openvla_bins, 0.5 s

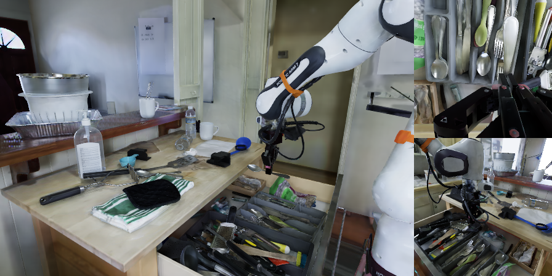R 236 124 950, -2 97 26, -54 21 -82, 7. Camera 430, 1 -96 -28

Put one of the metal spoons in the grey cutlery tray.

146 222 150 129 134 129 1
